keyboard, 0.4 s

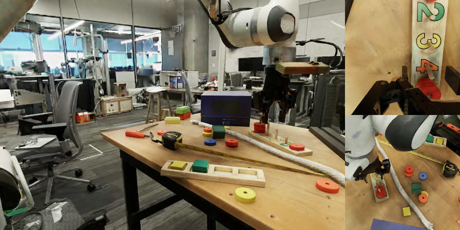R 313 168 669, 1 100 0, -98 1 -22, 53. Camera 233, 0 21 98, 100 2 0

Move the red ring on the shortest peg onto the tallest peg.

> d19 f25 s65 x1
